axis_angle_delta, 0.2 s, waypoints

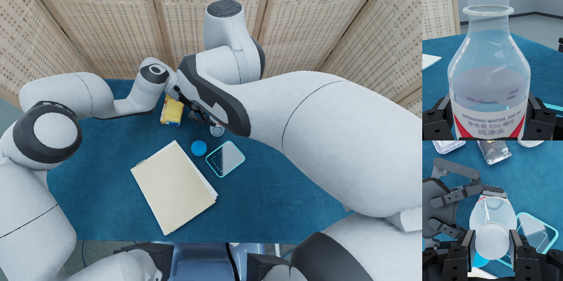R 560 18 239, 0 0 -100, -27 -96 0, 30. L 557 19 128, -45 -86 -26, -89 46 0, 58. Camera 160 6 862, 37 4 -93, 9 -100 0

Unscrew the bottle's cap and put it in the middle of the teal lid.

right position: -0.2 0.0 1.0; rotation: 0.04 0.26 0.96 0.3; gripper: 0.0
left position: 0.0 0.0 0.0; gripper: 1.9
